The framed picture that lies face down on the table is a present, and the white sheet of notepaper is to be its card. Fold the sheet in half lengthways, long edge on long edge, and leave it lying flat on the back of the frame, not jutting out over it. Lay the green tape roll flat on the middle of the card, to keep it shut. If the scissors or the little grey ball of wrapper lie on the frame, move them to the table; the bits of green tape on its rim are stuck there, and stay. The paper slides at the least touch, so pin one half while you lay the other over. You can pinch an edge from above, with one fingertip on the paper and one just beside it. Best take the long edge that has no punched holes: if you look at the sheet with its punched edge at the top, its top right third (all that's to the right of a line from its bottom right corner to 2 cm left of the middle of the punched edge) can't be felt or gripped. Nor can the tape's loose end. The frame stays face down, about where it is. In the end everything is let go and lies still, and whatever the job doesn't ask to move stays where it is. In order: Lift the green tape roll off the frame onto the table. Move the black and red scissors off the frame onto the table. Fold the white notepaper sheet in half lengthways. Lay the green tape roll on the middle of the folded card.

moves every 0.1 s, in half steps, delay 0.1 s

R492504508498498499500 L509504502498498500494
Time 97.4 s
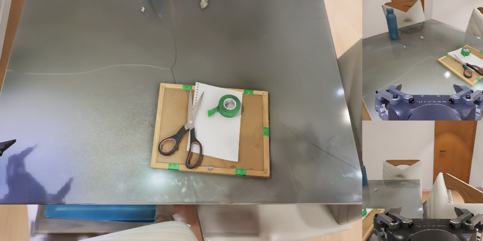C566 R608661283507524597600501492103e565673135 L420664325556557560574499433104e373635190

R483506516496496499500 L519508504498498500494
R478506520496494499500e547472491 L530506503498500500500e490464500
R478506521495494497500e556460485 L530506503499498502500e486450501
R476514520493494497500 L525512500
R475510518494494499500 L527510500498498500500
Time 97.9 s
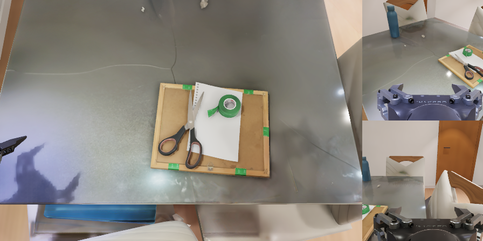C566 R605663288504528596600499496103e574668134 L425666326553558561576499435098e371629191

R476508520494494499500e553464498 L527510502496498501500e489462507
R478504520495494497500e562452494 L529506501e486448509
R475512518495492497495 L524512498497498503494
R477510518496494499495 L525510500497496503494
R480508519496494499500e553462508 L529508501e489460515
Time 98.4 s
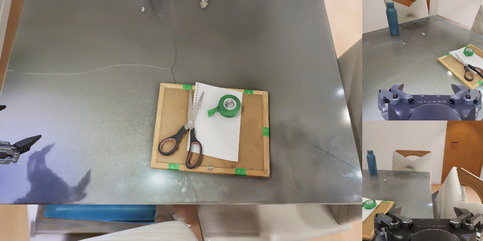C566 R599665292500532595600498501101e586662135 L430668327551561561578498437095e369623193

R478508520493494497500e565448507 L530506503498500500500e486448518
R479514517491494498500 L524514498497498503500
R478510520494494499500 L527510500
R480508521495494497500e554454518 L529510500498498500500e489462523
R480508519495494497500e559440517 L525508502496498501500e488450527
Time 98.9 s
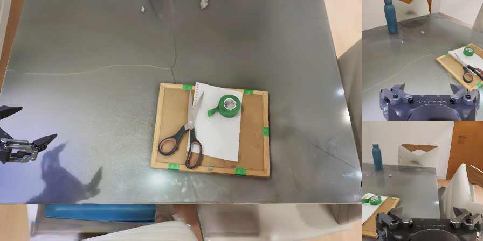C566 R594667297496537593600497505099e597656139 L436670328549562561579498439093e367618196

R479514515493494497500 L524512498497500503495
R479512517494496499500 L525508502499498502495
R480508519496496499500e550448531 L529508500496498501500e490476529
R480508521496494499500e557432532 L529508501498498500500e491472531
R479514517493494497500 L525512500499498502500
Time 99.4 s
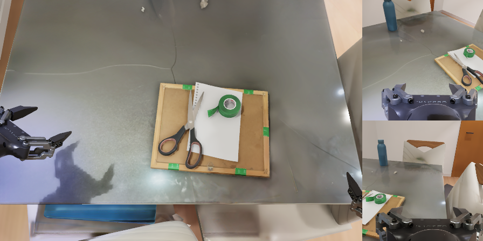C566 R589668302493540591599496510099e610644145 L442672329547564561581497441088e364610203

R482510519495494497500 L529510500497498503500
R480506519495494497500e543442543 L529510500
R484506520495496497500e543432545 L527506502498500500500
R482508519495494497494 L525508502498498500494e493492532
R482508519494494499494 L527508502498498500494e494490534
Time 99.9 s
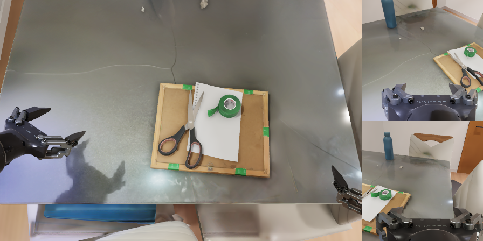C566 R583671307489546588599494516098e621630156 L448675330544566561583498444087e362609211

R484506520493496497495 L527508500496498501500
R481504523498494499500e506532534 L525506502
R479504523498494499500e506524534 L527506502499498502500
R484506520495496497500 L527508502
R480504521496496499500 L529508500498500500500
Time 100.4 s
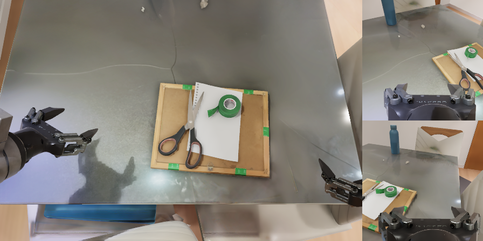C566 R579674311485550585598494520093e623635163 L453677332541567561584498446083e360609220

R482504521496494499500 L525508500498498500500
R482504521496494499500e511504537 L527506502498498500494
R483506523496496499500e513494540 L527508502498498500494
R483506523495496497500 L527508502
R480506521495494497500 L527508502499498502500
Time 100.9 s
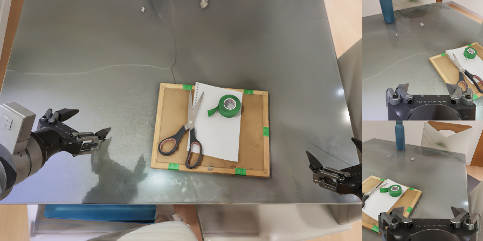C566 R573676317482555582596494526093e625641174 L460679332539569561586497448078e360610231

R482506521498494499500e507502537 L525508502
R482508521496496499500e515480540 L527506502498498500500
R484508520493496497500 L525508502
R484504520495494497500 L527506502498498500500
R482506521495494497494 L525508500496498501495
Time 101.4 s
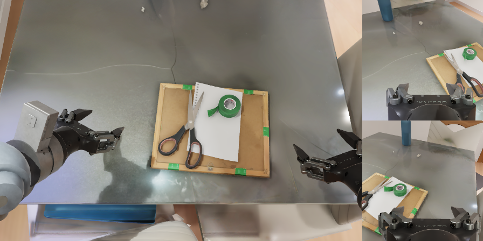C566 R568678322479559578595493531093e626641184 L466681333536571561587498451077e360611243

R482508519495496497494 L525506502499498502495
R482506521495496497500 L524506505
R480508521496494499500 L525508502498498500500
R485506522496494499500 L523510503
R482510521493496497500e508470543 L522510505496498501500
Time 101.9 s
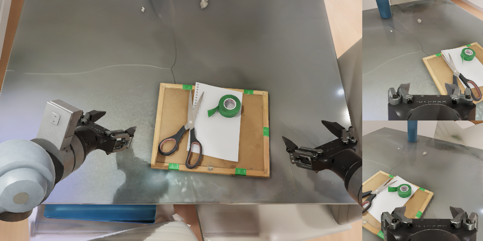C566 R564680326477562575593493535088e628637193 L472683334534572560588498453073e363612254

R482508521495496497500e506468544 L522510505497496503500
R482504521497494497500 L522506507
R484506520496494499500 L524506505498498500494
R482508521494496499500 L521510503496496501494
R484510520493496497500e500468543 L522508505
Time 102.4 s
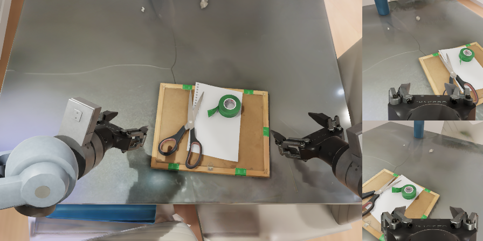C566 R559682331474566571591494540088e629632203 L478685335532574559589498455071e367613266

R482506521495494497500 L522508505499498502500
R482506521495494497500 L522512505
R482510519495496497500 L524510505498498500500
R482508521495496497500 L521510503496496501500
R484508518496496499500e494470538 L521510503e528492543
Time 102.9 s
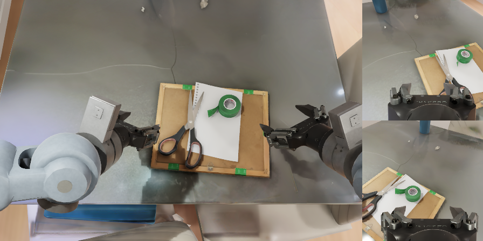C566 R553684336472570566589494544088e628626215 L484688336529575559591498458067e373614278

R484506520496494499494 L522508507499496502495e530490540
R484508520495494497494 L518508508499496502495
R485508522495496497500 L522508507
R484510520493496497500e487462542 L520512506499496502500
R484508520493494497500e487456542 L521512503
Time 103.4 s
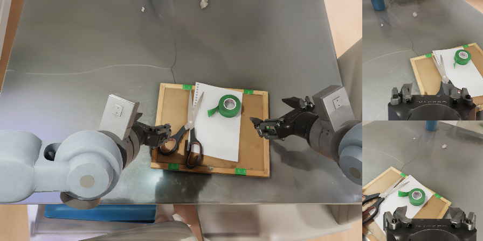C566 R548687341470574561587495549082e625622225 L490690337527577558592498460063e380613287

R485504524495494497500 L524510505498498500500
R485508522495496497500 L520512506496496501500
R484510518495496497500 L520510506
R484512518496496499500e482458537 L520512506499496502500
R486516518496496499500e480450537 L517516504e531494528
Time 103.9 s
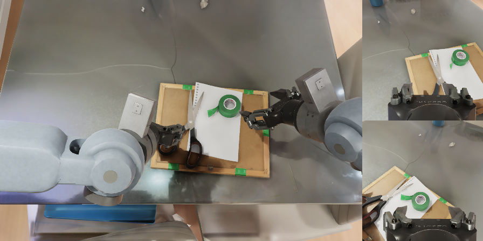C566 R543689346468577555584497553082e621616234 L495693338524578557593499463063e388614295

R492516518495496495500 L518516506
R490518517495496497500 L516516507498498500500
R486516518496494499500 L519516504498496500500
R488518517493494497500e472460537 L517518504497496503500
R488520517493496497500e466450541 L517518504
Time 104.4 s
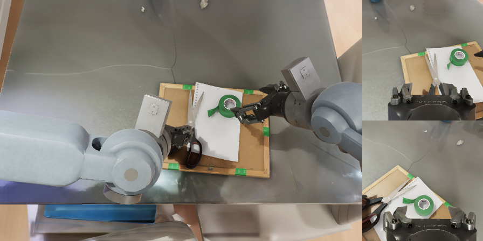C566 R538693350466580550582498558082e616610243 L500697339522579557594499465063e395614302

R492510520497496497500 L516514507
R497516515 L511516504498498500500e527490518
R496518511497498497500 L509516502e526488516
R494522508e471466527 L510512506500498502500
R494518508498498499500e469456526 L509514504
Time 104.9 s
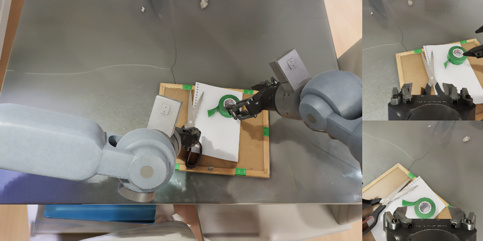C566 R536696353467582547580499560082e611604249 L503701339521581556594499466063e401613305

R502512508497496497500 L507514503
R500510508 L504514501498498500500
R499512506 L504512501
R497514503498498499500e475472518 L504510501e516492509
R497512503e472466519 L506510501e516488509
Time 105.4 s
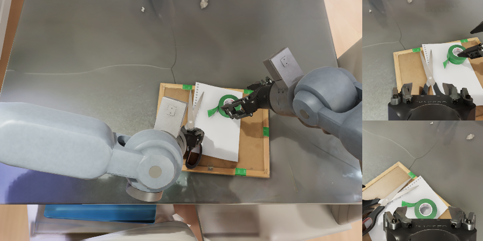C566 R535700355466583545579499561082e606599254 L505704340519581555595500468063e404614307

R500504508 L505506503
R501508506498498499500 L504506501500498502500
R497510503e482486512 L504506501
R499510504e480484513 L504510501
R501508504 L502510501
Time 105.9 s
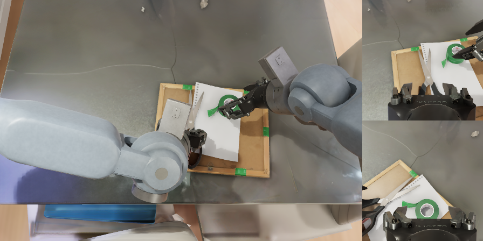C566 R533702355466584542578500563082e601595258 L507705340519581556595500468063e408613309

R499508504 L504510501
R497510503498498500500 L506508501498498500500
R494512501e482494512 L506508501e514492507
R499510504e482490512 L504508501
R501504504500498498500 L502504501
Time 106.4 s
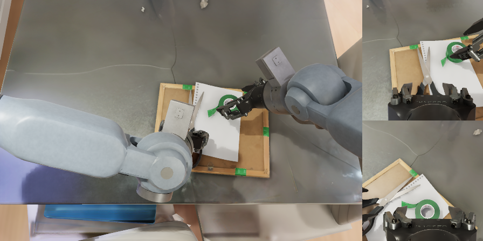C566 R533705356465584541577501564082e598594260 L508708340518582555595500469063e410613310

hold
hold
hold
hold
R503510495 L500506498
R506518490 L499512494
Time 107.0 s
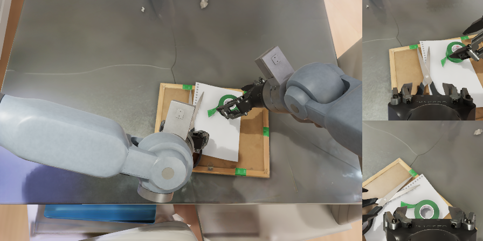C566 R533705357466585541577500564082e597593261 L508708340518581555595500470063e411613311

R505522487 L496516491
R504522491 L498518492
R499520496 L499518496
R500514500 L500514498
R500508500500500500460 L500506498500500500460
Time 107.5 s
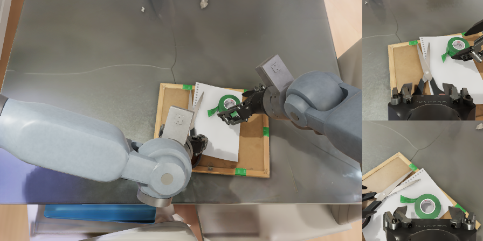C566 R533709355466585541577500564082e597595261 L507712339518581555595500469063e411615311

R500502500500500500460 L500502498500500500460e504490501
R500502500500500500460 L500502498498500500460e502490501
R500502500500500500460 L500500500500500500467
R500502500498500500460 L500500500500500500471
R500502498498500500460 L500500498500500500471
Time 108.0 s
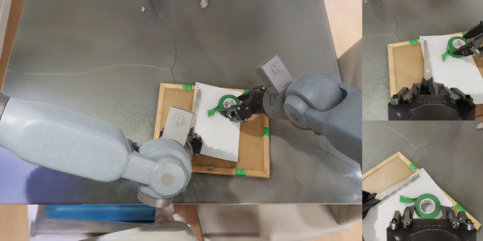C566 R533710355466585540577500564053e597595261 L507712339518581555595500469030e412614311

L500500500500500500471
R500490498 L500488500
R500478498 L500476500
R500468500 L500468502
R499462504 L500466502
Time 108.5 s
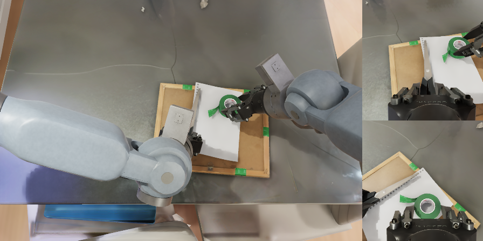C566 R534708355466585540577501564053e597594261 L507710339517582555595500470030e411613311

R497462503 L502468501
R497472503 L502474501
R496484501 L502486501
R496494501 L500496500
R496494501
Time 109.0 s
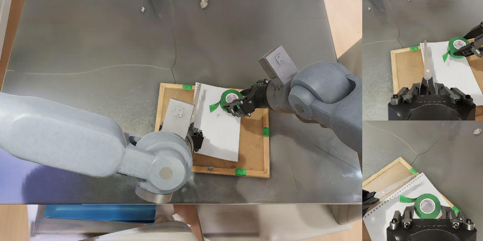C566 R534703355466585540577501564053e598591259 L507705339518582555595500469030e410610310

R497494503
R497494503
R499496502
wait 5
R511500495502504500490 L494500501
R523500493502508500490 L490500500
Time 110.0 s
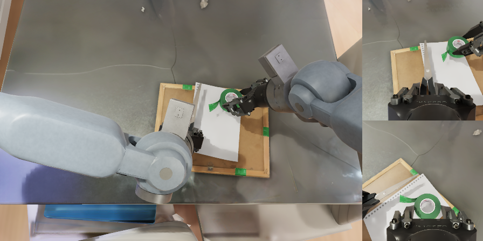C566 R533703355466585540577501564053e598591259 L507704339518581555595500469030e410610310

R528502489500510500490 L487502499
R526502490500510500490 L489502498
R528504487498510500490 L487502499
R528504487498510500490e504484491 L487502499
R524504490500508498490e499480494 L491502498
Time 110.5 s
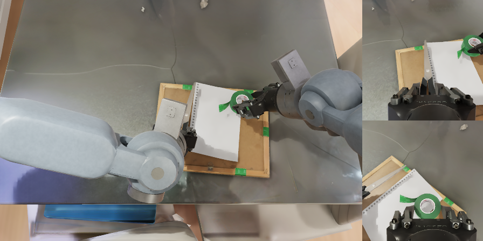C566 R540702353469585543582501557053e602590256 L504704340517581556595500470030e407610309

R525504492501506498490 L491502498
R524504490500508500490 L489502498
R532506488498510500490 L487502499
R530504487500510498490 L489502498
R530504487500510498490 L489502498
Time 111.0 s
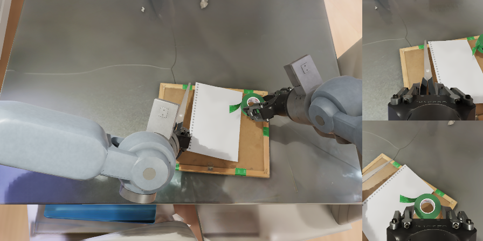C566 R547702352473585546587500549053e604587253 L501705340517581555595500470030e403610307

R527504485500508500490e506488488 L487502499
R524504490500508500490e501486494 L491502498
R524504490500508498490 L491502498
R526504490500508500490 L489502498
R530504489500510500490 L487502499
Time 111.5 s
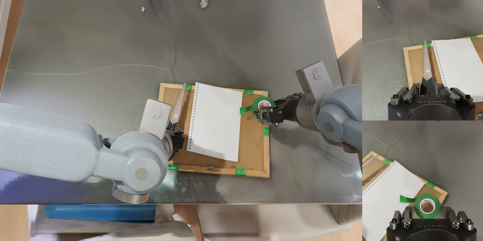C566 R553702349477585548590500543053e606585250 L498705340517581555595500470030e400610305

R532506488500510500490 L489502498
R528504489500508500490 L489502498
R532504488500510500490 L487502499
R522502491500508500490 L491502498
R522506491498508500490 L491502498
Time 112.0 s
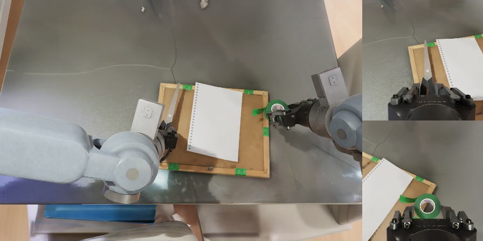C566 R560703347481585550594500535053e609585246 L494705340517581555595500470030e397610302

R526506490500510500490 L489502498
R532508488500512498490 L487502499
R528508487500510498490 L487502499
R526506490500510500490 L487502497
R530508489500510500490 L487502497
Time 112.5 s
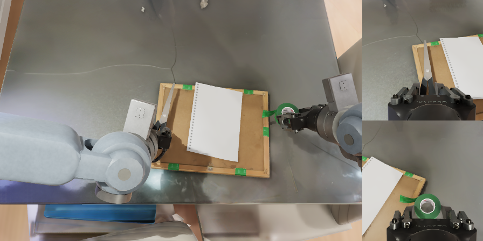C566 R566704346486585551596500527053e611586244 L491706340517581556595500470030e394610300

R521506491500506500490 L493502497
R513516493 L492502500
R513524493 L487502499
R516532490 L485502497
R517532492 L487502497
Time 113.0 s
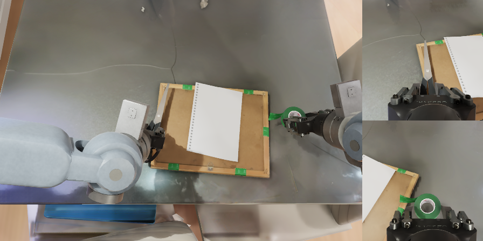C566 R571706344488584552597500523053e613587242 L487706340517581556595500470030e390610297

R517530494 L485502499
R515524494 L489502498
R509520496 L485502497
R503518497 L477504499
R503518497 L471504499
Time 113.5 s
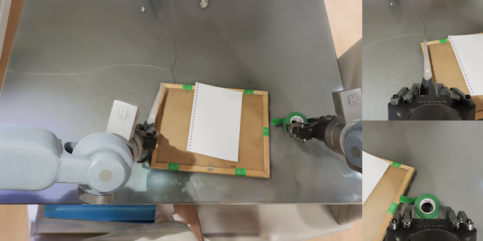C566 R573712343488584552597500522053e613590242 L483706340518581556595500470030e386610293

R501512498498500499522 L473504498
R501508498500500498522 L475504498
R501504498500500500518e503508497 L473504498
R501504496500500500506 L475508498
R501504498 L475512498
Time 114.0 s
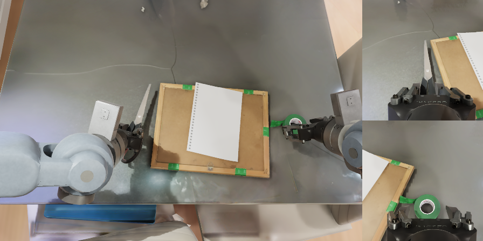C566 R574713343488585552598500522073e613591243 L476707340518581556595500470030e379610286

R500504498 L477514497
R500492498 L485516497
R498478499 L493516497
R498470499 L494518499
R498468500 L494518499
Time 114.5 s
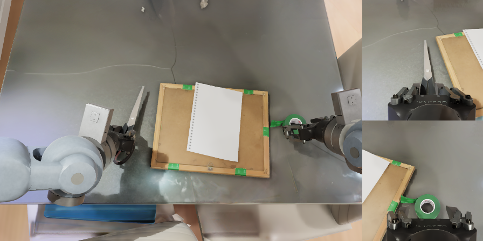C566 R573711343488585552597500522073e614590242 L472710340518581556595500469030e377611283

R498468500 L493518497
R498468500 L496516499
R498476500 L496514499
R489488496502504500484 L498510499
R478494493502508501484 L500510498
